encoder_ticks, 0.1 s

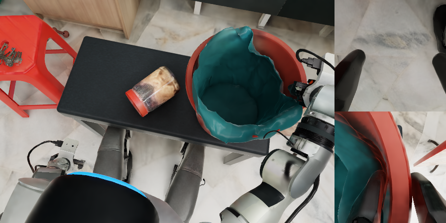R joints -79 -52 23 57 11 72 43, 399 -312 290, 51 4 -86, 2 -100 -3, 23. L joints -7 18 10 83 6 -5 -9, 89 323 -75, 25 21 -95, 3 -98 -21, 73. Camera 85 -55 845, 29 8 -95, 27 -96 0
1154,1460,2307,2696,2169,2871,2541,23,1973,2257,2166,2996,2121,1994,1946,73

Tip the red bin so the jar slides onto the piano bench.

1198,1454,2239,2698,2199,2828,2509,0,1973,2257,2166,2996,2121,1994,1946,73
